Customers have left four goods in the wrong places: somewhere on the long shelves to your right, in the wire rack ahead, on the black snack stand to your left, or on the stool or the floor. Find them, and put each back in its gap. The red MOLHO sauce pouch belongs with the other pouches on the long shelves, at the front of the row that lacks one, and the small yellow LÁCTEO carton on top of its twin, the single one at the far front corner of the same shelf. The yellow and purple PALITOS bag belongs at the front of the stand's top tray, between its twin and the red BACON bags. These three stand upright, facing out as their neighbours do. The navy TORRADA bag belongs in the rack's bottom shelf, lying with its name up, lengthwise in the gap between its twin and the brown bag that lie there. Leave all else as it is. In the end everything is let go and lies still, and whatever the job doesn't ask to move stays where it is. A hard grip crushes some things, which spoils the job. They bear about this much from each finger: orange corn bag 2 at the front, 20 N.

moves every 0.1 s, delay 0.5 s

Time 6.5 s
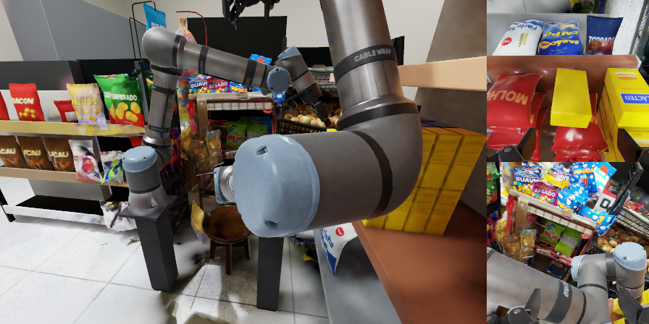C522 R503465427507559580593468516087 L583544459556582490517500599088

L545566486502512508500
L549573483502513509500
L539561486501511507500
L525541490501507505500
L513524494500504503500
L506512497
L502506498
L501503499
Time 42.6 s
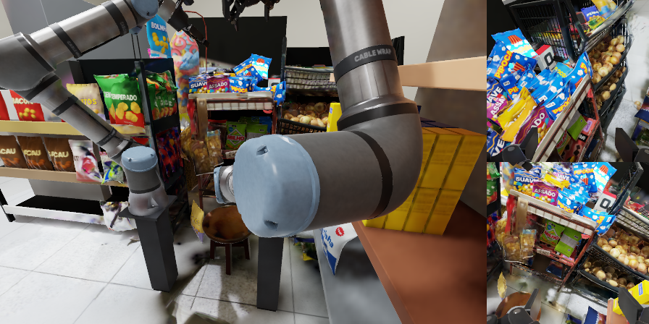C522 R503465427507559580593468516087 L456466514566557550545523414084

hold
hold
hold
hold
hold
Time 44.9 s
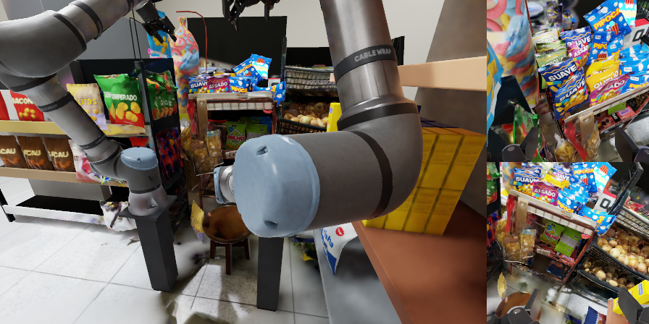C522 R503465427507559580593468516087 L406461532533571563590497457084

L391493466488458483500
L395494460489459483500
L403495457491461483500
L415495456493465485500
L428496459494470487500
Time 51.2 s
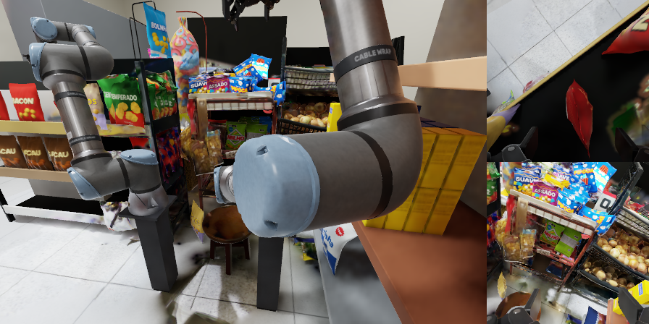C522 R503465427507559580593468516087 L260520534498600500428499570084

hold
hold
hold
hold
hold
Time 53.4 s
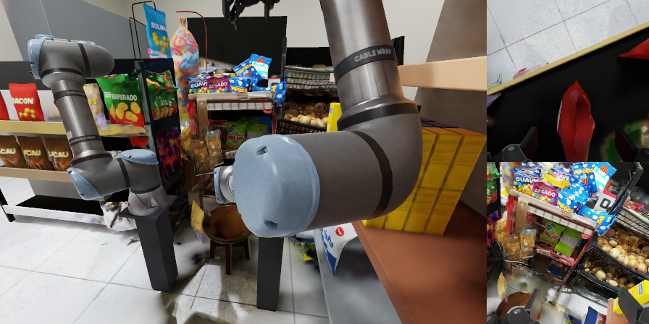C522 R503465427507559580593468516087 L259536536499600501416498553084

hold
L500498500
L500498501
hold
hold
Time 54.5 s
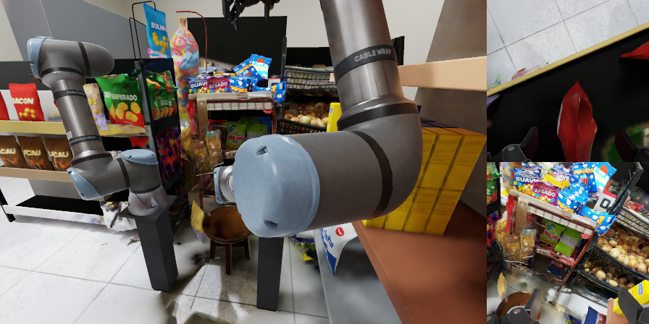C522 R503465427507559580593468516087 L259538535498600501415498553084

L500502500499500500460
L500502500500500500460
L500502500500500500460
L500502500
L500502500500500500460
L500500500500500500460
L500500500500500500460
L500499500500500500460
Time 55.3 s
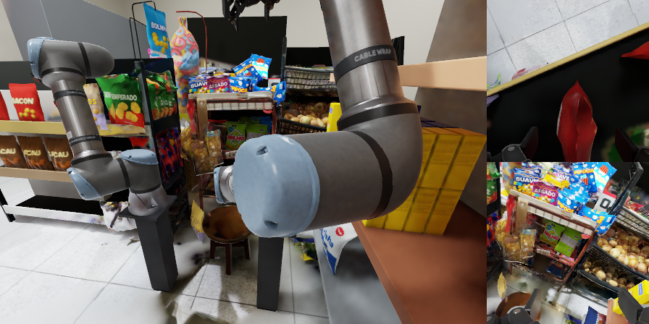C522 R503465427507559580593468516087 L259538535498600501415498553078

L500499500500500500461
L500499500500500500465
L500499500500500500465
L500485497500500500465
L501454489
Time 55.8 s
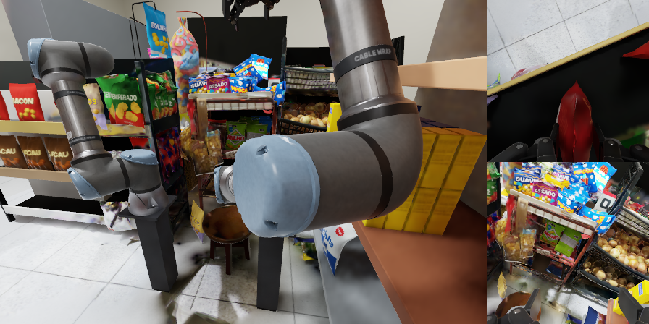C522 R503465427507559580593468516087 L259539535499600501415498553037

L504426479
L505419475
L505435478
L504457484
L503477491
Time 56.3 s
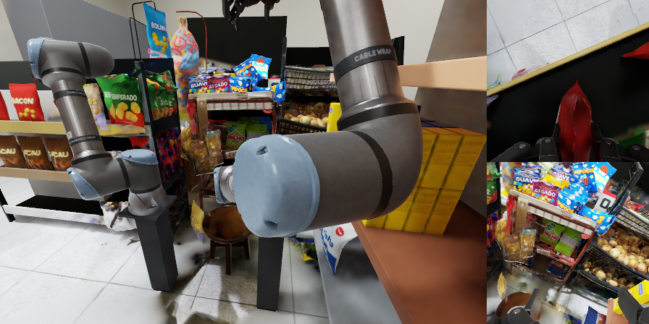C522 R503465427507559580593468516087 L259538535499600501415498553036

L501489495
L500495498
hold
hold
hold
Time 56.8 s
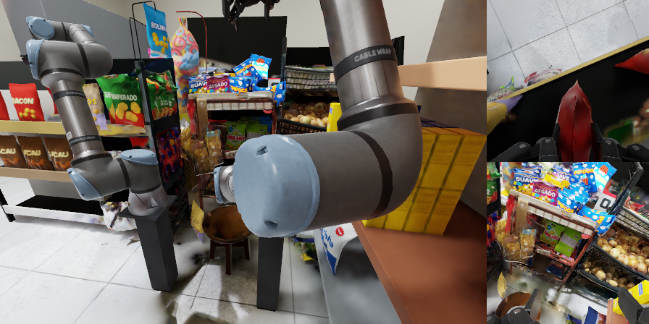C522 R503465427507559580593468516087 L260519530499600501415498553035

L500502501
L500502501
L500502501
hold
hold
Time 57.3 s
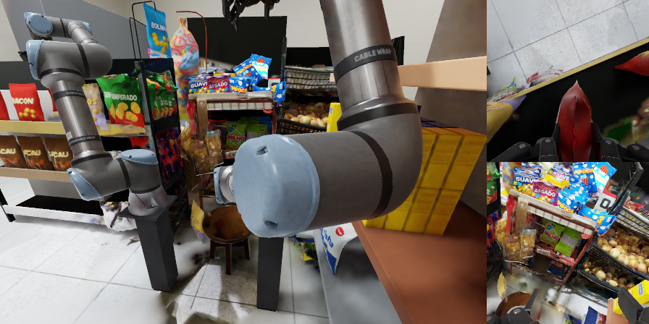C522 R503465427507559580593468516087 L261516529499600501415498553035

hold
hold
hold
hold
L505491501502502500490
L519469504508507501490
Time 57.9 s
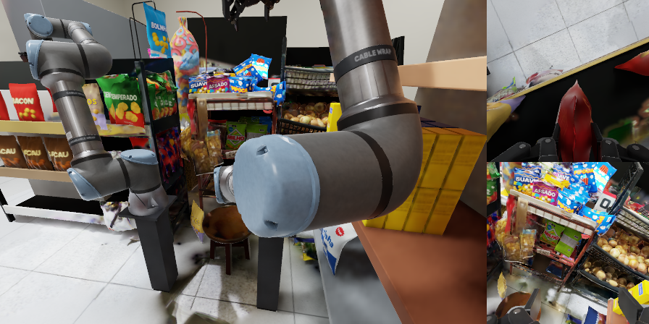C522 R503465427507559580593468516087 L260517529499600501415498553035

L541437507516515502490
L569400508526525504490
L561412506523523504490
L584387502529530506490
L565414499522523506490
L589389492529530509490
L570414492522524507490
L595390482529532511490
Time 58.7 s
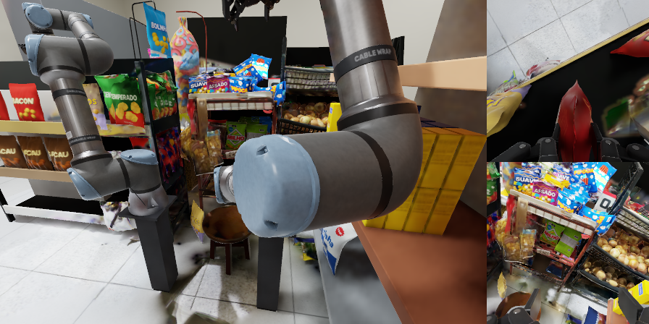C522 R503465427507559580593468516087 L269505531498599512421491561035

L575415484523525509490
L599395472529531514490
L577420476522524511490
L596407465527529515490
L573430471520522512490
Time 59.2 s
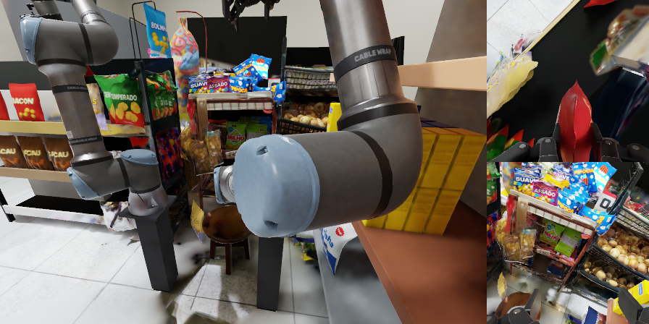C522 R503465427507559580593468516087 L291474530499592539442468575035

L586423462523525514490
L586427459523524515490
L576438462520521513490
L555455471515515510490
L534473481509510506490
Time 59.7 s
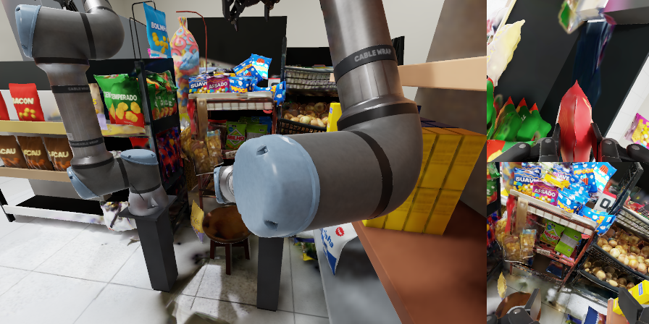C522 R503465427507559580593468516087 L315449524502580560467444576035

L518486490505505503490
L508494496502503502490
L504497498
hold
hold
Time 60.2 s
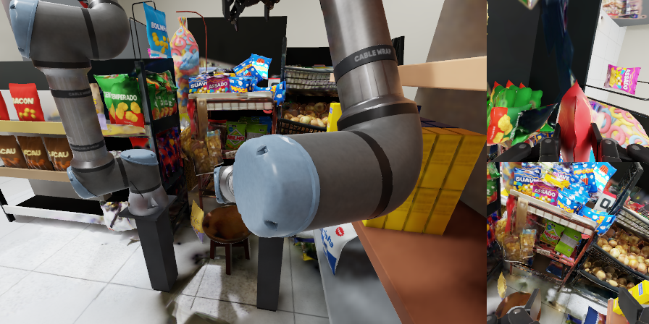C522 R503465427507559580593468516087 L340427512509565576495424565035

hold
hold
hold
hold
L503502502500501500490
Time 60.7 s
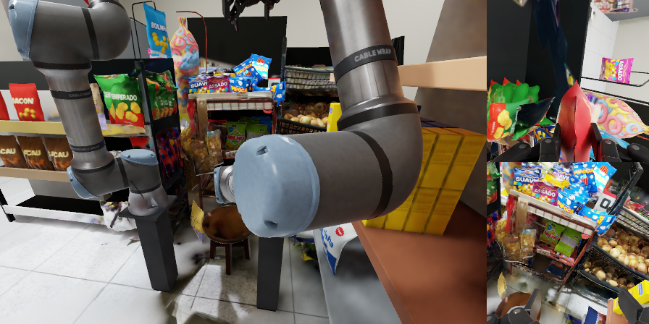C522 R503465427507559580593468516087 L344424511510563577499423563035

L515505505500507503490
L533509509501515507490
L556514512502526511490
L579520512503536516490
L600526510505547520490
L617533503507556524490
L629539492510563527490
L601532490509550521490
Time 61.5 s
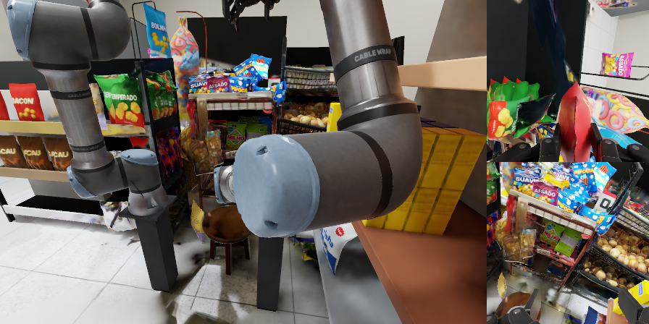C522 R503465427507559580593468516087 L347425512513563577504422563035

L603537479512554521490
L604541468514558521490
L610549455518565522490
L587540461515553517490
L584544452517556517490
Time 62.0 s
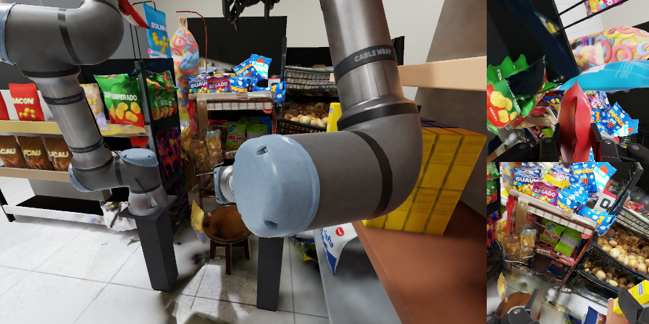C522 R503465427507559580593468516087 L377433514535564568548425546035

L578547446519557516490
L576551438522561515490
L571554433523562513490
L561553433522559511490
L548548438520552508490
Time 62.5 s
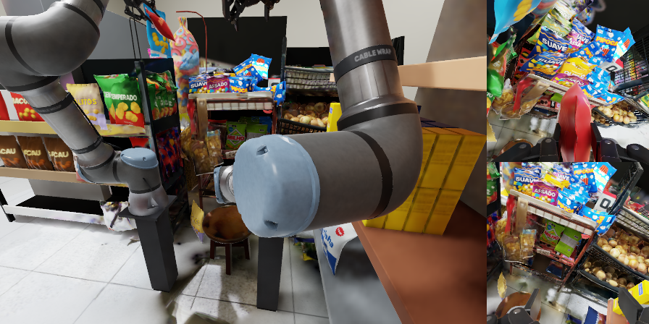C522 R503465427507559580593468516087 L408445505557566549577436496035

L536541448517543506490
L524530462513532504490
L515520476508521502490
L508512486505512501490
L504506493503506501490
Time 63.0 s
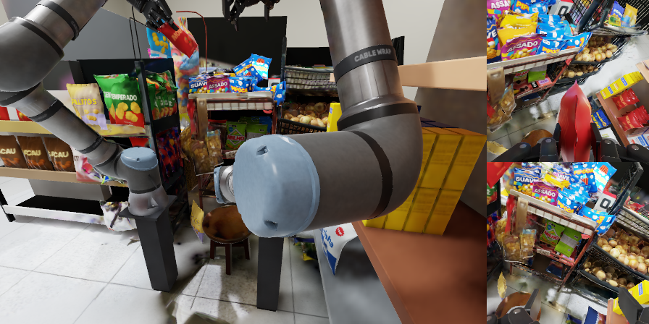C522 R503465427507559580593468516087 L429458489569568526568453444034

L502503496
L501502499
hold
hold
hold
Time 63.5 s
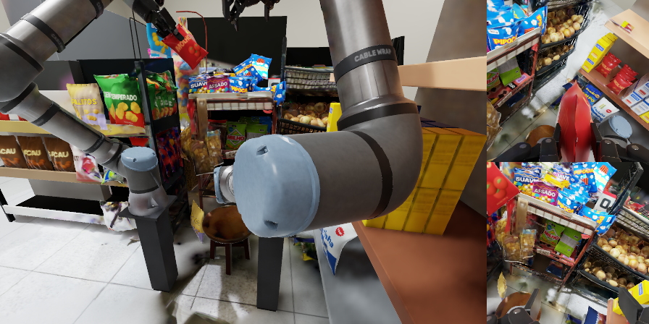C522 R503465427507559580593468516087 L438468476572569510543466417034

hold
hold
L502500502
L507501507502503501490
L517504514505508503490
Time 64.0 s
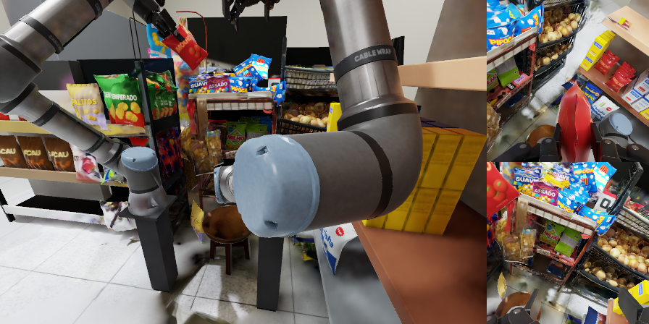C522 R503465427507559580593468516087 L438468475572569509542467415034

L529508524508513505490
L543512533512519507490
L557517540516525508490
L572523545519531510490
L588530547522536511490
L603538546524541512490
L616547541527545512490
L593539529521536509490
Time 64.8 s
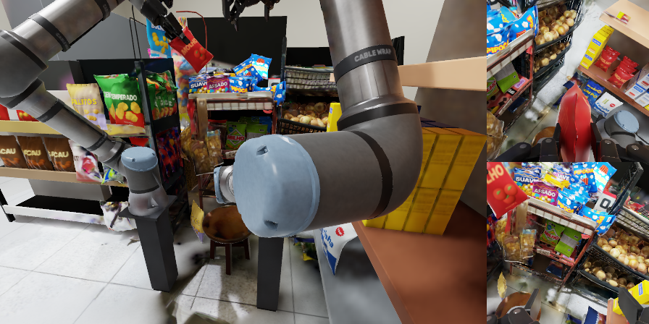C522 R503465427507559580593468516087 L443470479571570507537472411034

L602546522522539509490
L611554514523542509490
L590544509518534508490
L603555502521539508490
L613564493522543508490
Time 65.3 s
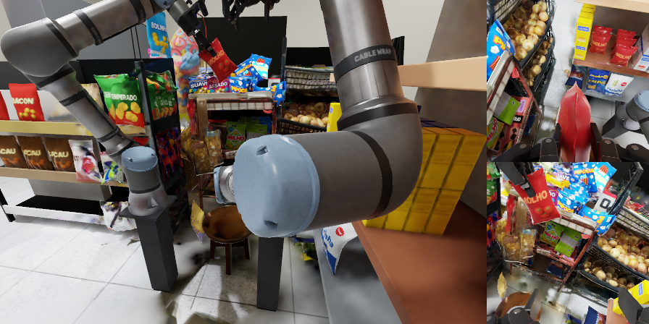C522 R503465427507559580593468516087 L471480494562578499500498400034

L591553492518535507490
L602564482520540507490
L608573472521543507490
L586560475517535505490
L594569465519539506490
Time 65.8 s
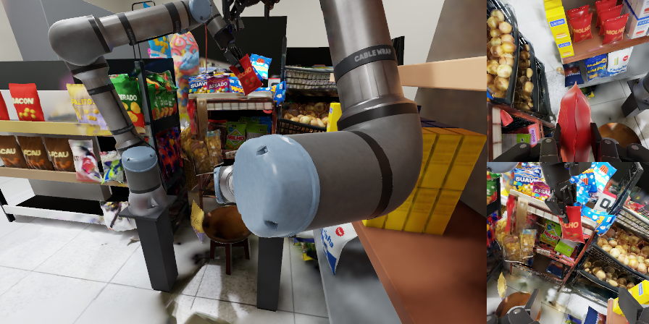C522 R503465427507559580593468516087 L501494499553584493461518410034

L595575457519541506490
L575561464515533505490
L578568456516536505490
L575571450516536505490
L575575444516538505490
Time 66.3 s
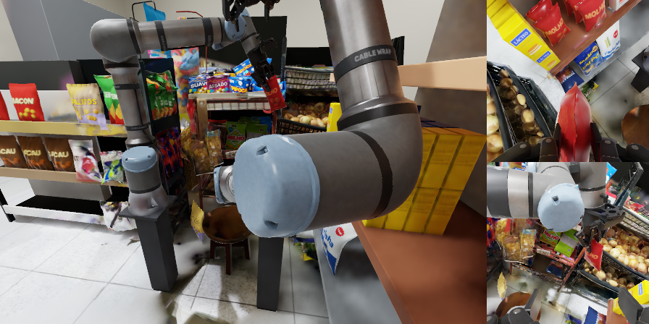C522 R503465427507559580593468516087 L531513494544590491427530438034

L571575442516537505490
L561569445514534504490
L549558453512528503490
L535543464509521502490
L522528477506513501490
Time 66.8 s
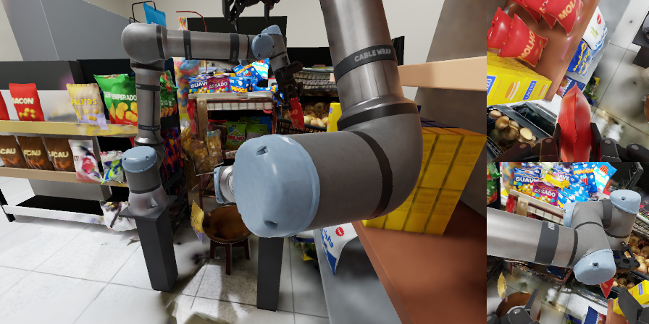C522 R503465427507559580593468516087 L555534482535593492409533475034

L513516486503508501490
L507508493501504501490
L504504497
L502502499
hold
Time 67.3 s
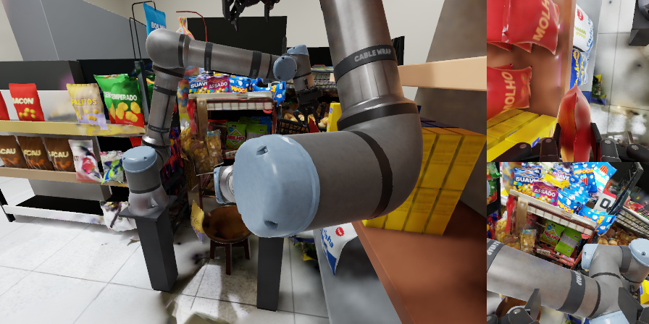C522 R503465427507559580593468516087 L572553467530595495405530510034

hold
hold
hold
hold
hold
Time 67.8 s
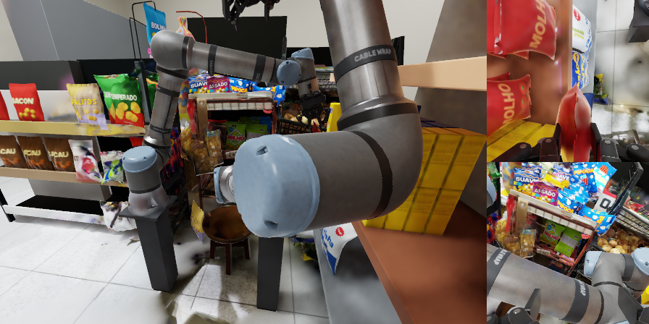C522 R503465427507559580593468516087 L575556464529596495406529515034

L513505498500500501490
L536515495500502505490
L547521493500503507490
L542519493500502506490
L530515494500502504490
L517509496
L508505497
L504502498
L502501499
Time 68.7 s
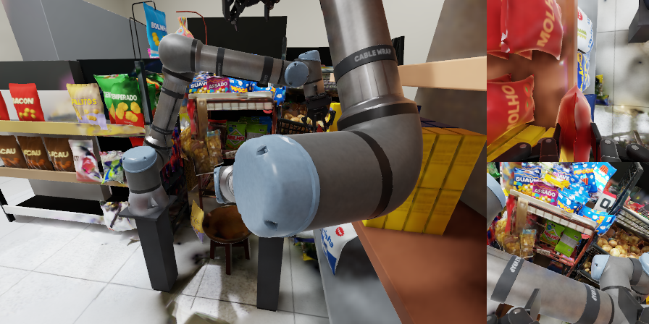C522 R503465427507559580593468516087 L581558463525597494405526517034

hold
hold
hold
hold
hold
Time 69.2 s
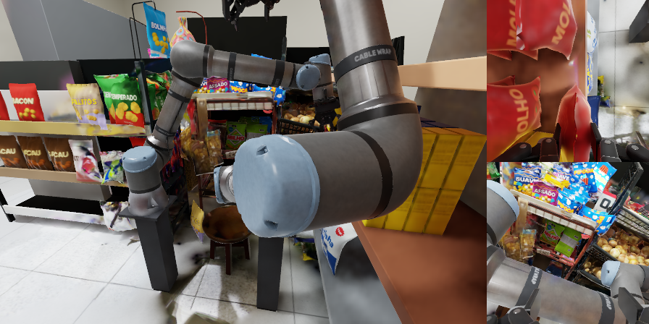C522 R503465427507559580593468516087 L587561462523597494404523518034

L502500500500500499514
L504499499500500497514
L506499499499500496514
L506499499499500496514
L506499499499500496514
L506499499499500496500
L506499500500500496500
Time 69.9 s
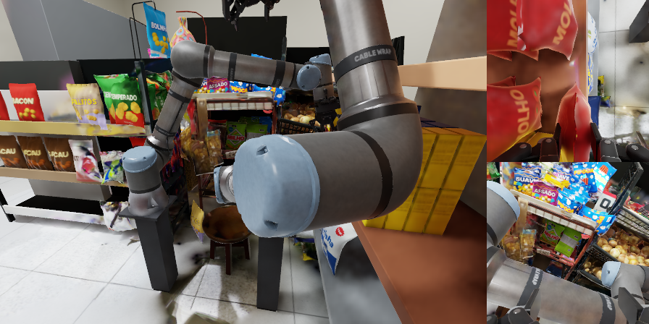C522 R503465427507559580593468516087 L587561462523597494404523518034

L506499500500500496500
L505499500500500497500
L505498500500500497500
L504498500
L503499500499500498500
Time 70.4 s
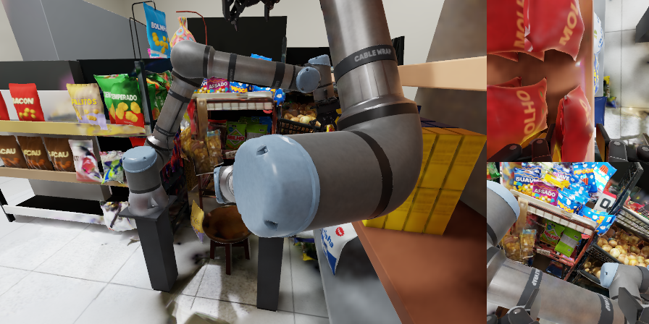C522 R503465427507559580593468516087 L589562462527596493406527518048

L503499500499500498500
L503500500499499497500
L504500500
L504500500
L504499500500500497500
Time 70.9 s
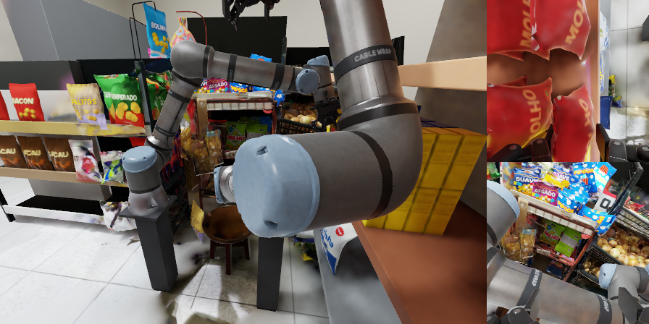C522 R503465427507559580593468516087 L591561462530595493406531518048

L504499500
L504500500500500497500
L503499500
L502499500
hold
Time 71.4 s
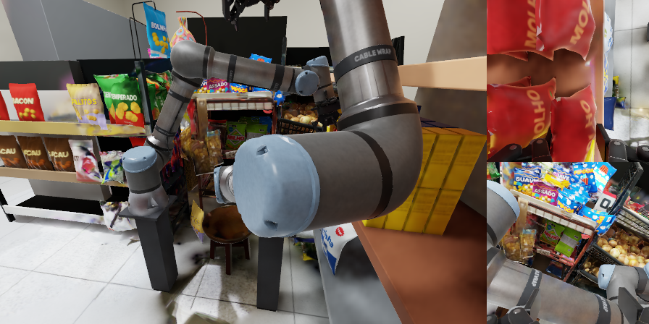C522 R503465427507559580593468516087 L592561461532594493407533517048

hold
hold
hold
L495483501
L484453504
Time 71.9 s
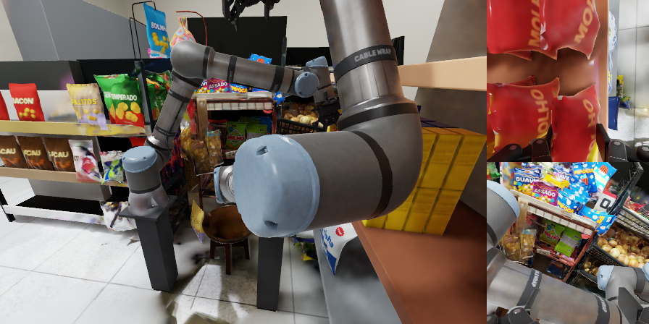C522 R503465427507559580593468516087 L593561461534594493408535518048

L477438505
L480444505
L485459504
L491477503
L495488502
L498494502
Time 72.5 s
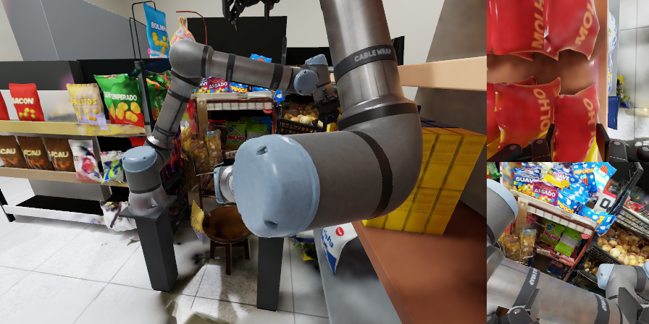C522 R503465427507559580593468516087 L593559461535593493408536517048

L499497501
hold
hold
hold
hold
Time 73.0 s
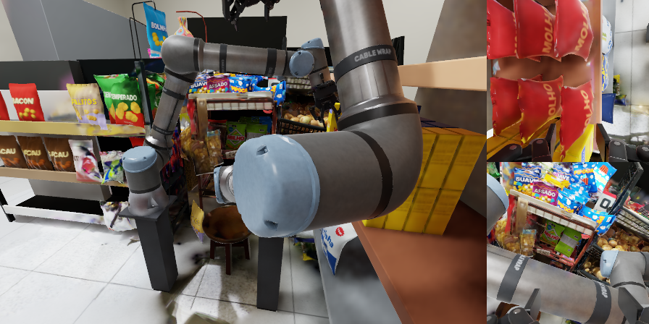C522 R503465427507559580593468516087 L588546462535593493408536517048

hold
L499502502
L497503506499499498500
L492505512499498495500
L486507520498497492500
L479509527498496489500
L471511534498495487500
L461513539499494484500
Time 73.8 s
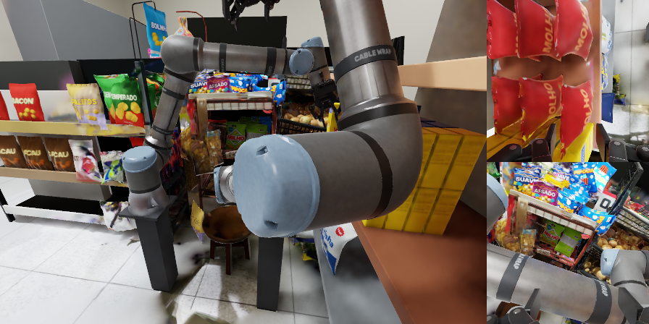C522 R503465427507559580593468516087 L588545462535593493408536517048

L451514543499494482500
L441515545499493480500
L432515544500493479500
L424515542500493478500
L417514537501493478500
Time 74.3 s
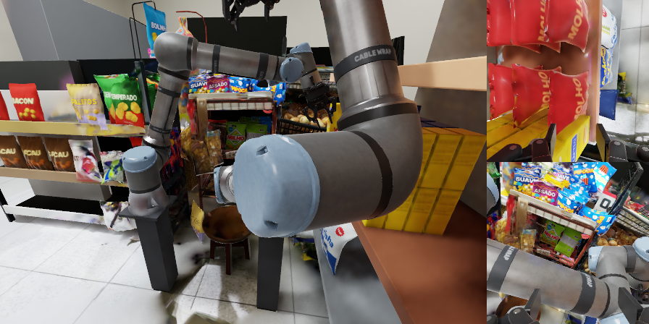C522 R503465427507559580593468516087 L583547469543590492411544514048

L412514532502493479500
L410513527502493480500
L411511521502494481500
L416510515502495483500
L425508510503496485500
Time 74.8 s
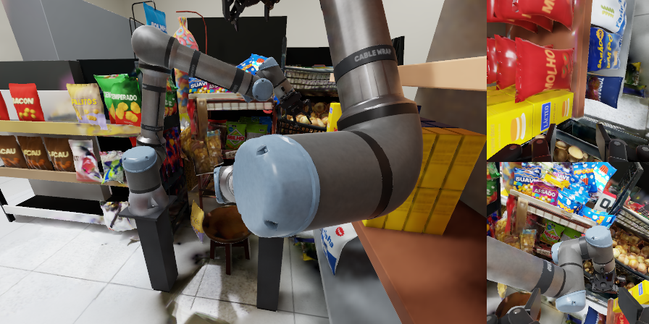C522 R503465427507559580593468516087 L566551482561579495421561507048

L437507506502496488500
L453505504502497491500
L469503502501498495500
L482502501501499497500
L490501500
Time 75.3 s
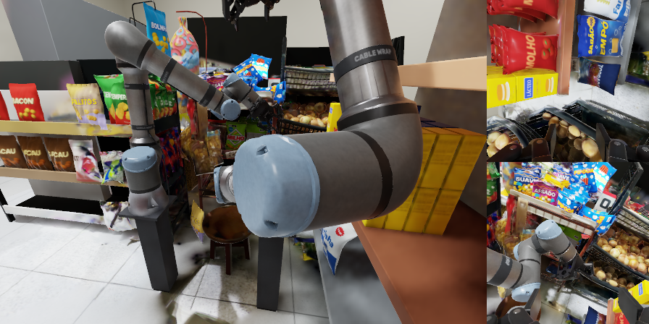C522 R503465427507559580593468516087 L540555490576565501435576504048

L495501500
L498501500
hold
hold
hold
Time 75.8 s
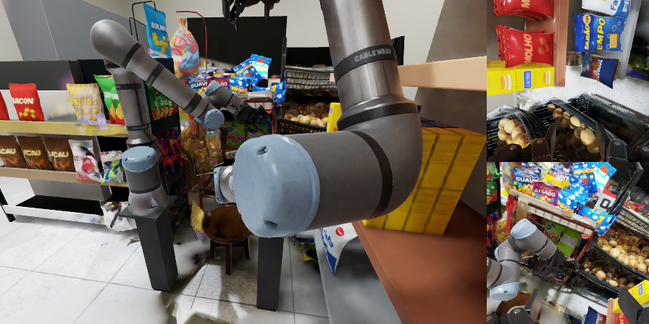C522 R503465427507559580593468516087 L527556492581558505442581504048

hold
L502501500
L510501502499500499500
L522501504499501498500
L537502507498501496500
L551504510498502494500
L565509513498503493500
L577516515497503491500
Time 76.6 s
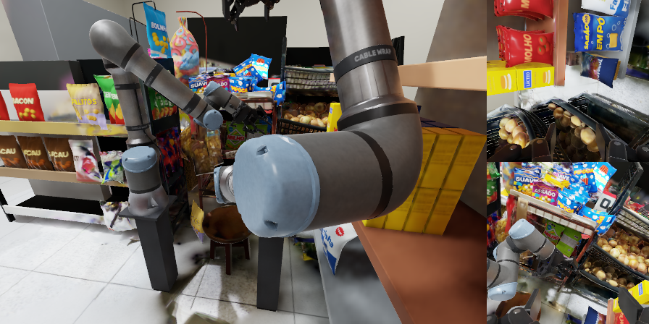C522 R503465427507559580593468516087 L526556492582557505442582504048

L586525517497504490500
L593536518497504489500
L596549519497505488500
L595563518497506488500
L591577516497506487500
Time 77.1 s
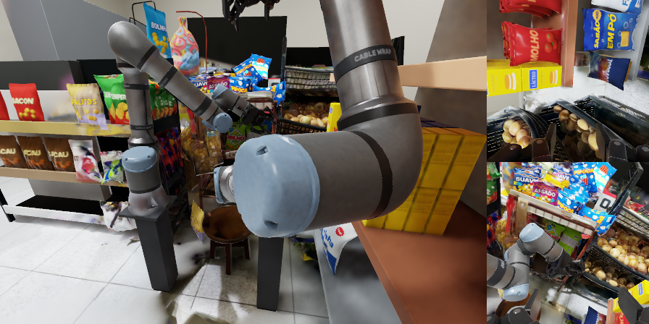C522 R503465427507559580593468516087 L537557494584554503446584503048

L584590514497507487500
L575603511497507487500
L563613507497507487500
L543590504497505490500
L532596500498505490500
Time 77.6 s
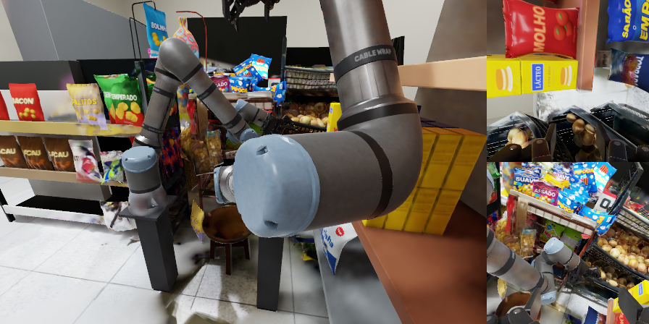C522 R503465427507559580593468516087 L565568499590544497456590503048

L522600497498506490500
L514610493498506490500
L505616490498506490500
L495616486498506490500
L487610484499506491500
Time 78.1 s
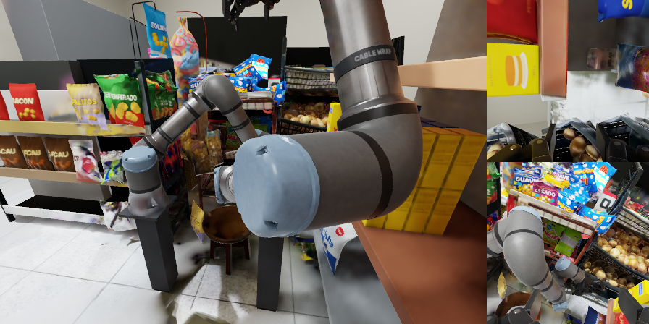C522 R503465427507559580593468516087 L586597502594532490469595503048

L482600483499506492500
L479587484500505493500
L480570486500504495500
L484551489500503496500
L489533493
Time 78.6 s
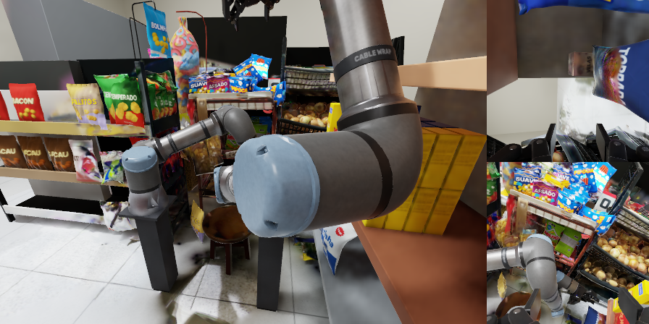C522 R503465427507559580593468516087 L591629500596521483479598503048

L493519496
L496510498
L498505499
L499503499
hold
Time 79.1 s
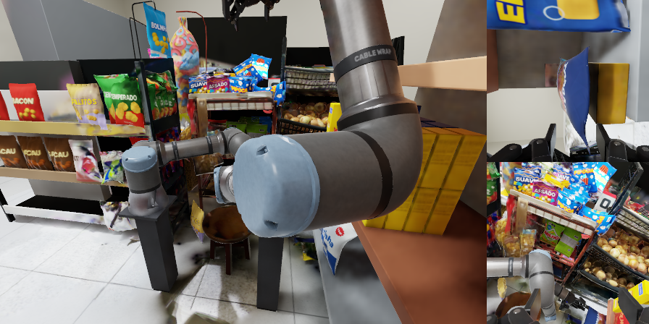C522 R503465427507559580593468516087 L586652496597515479485599503048

hold
hold
hold
hold
hold
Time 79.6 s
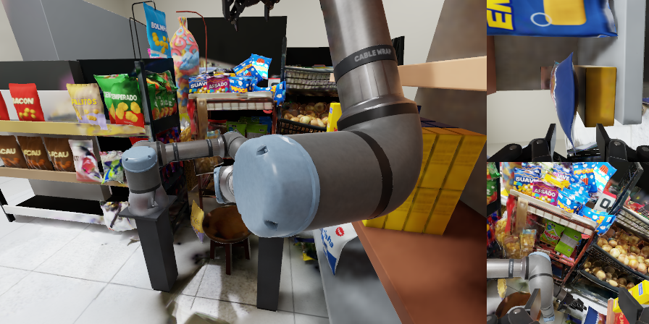C522 R503465427507559580593468516087 L584656495597514478487599503048

L506500497500500501510
L510501494500500501510
L514501491500500501510
L515501491500500501510
L515501490
L514502491
L513502491
L512502492
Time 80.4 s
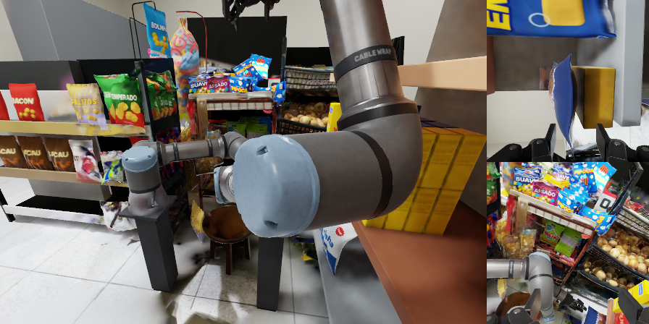C522 R503465427507559580593468516087 L585657494596514478486599503051

L511502493
L510502493
L508502495
L507502495
L506501496
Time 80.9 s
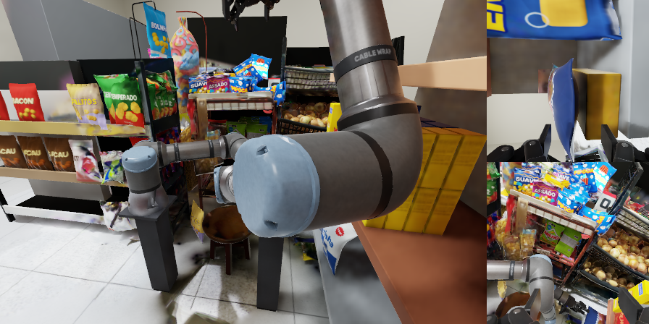C522 R503465427507559580593468516087 L589657492596515478486599503058

L506501496
L506501496
L505501496500501501500
L505501497
L504501497
